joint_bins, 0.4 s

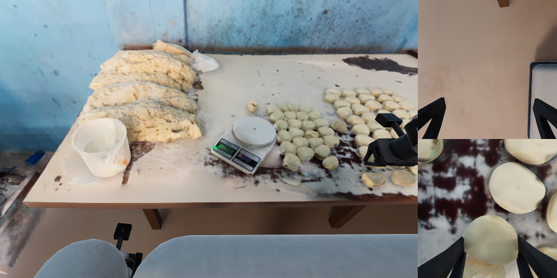R joints -68 72 -87 -83 93 33 1, 431 -431 37, 32 -1 -95, 0 -100 0, 48. L joints 53 28 16 -129 2 54 -4, 238 339 -227, 32 22 -92, -2 -97 -24, 89. Torso joints 704. Base. Camera 62 60 515, 70 -1 -72, -1 -100 0

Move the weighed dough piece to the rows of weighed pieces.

135 123 128 132 127 122 128 134 128 128 128 128 128 128 128 253 128 128 128 128
